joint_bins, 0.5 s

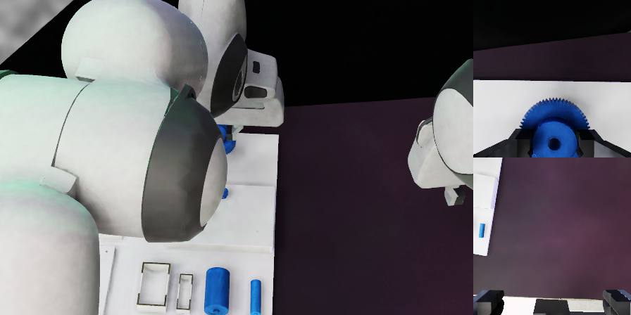R joints 0 -37 -1 -159 -1 119 45, 325 -255 303, -4 0 -100, -1 -100 0, 78. L joints -23 46 2 -93 -2 139 36, 643 9 61, 0 0 -100, -18 -98 0, 33. Camera -113 78 968, 61 -8 -79, -13 -99 0

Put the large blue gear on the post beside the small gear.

128 128 128 128 128 128 128 255 162 111 129 97 127 142 164 0
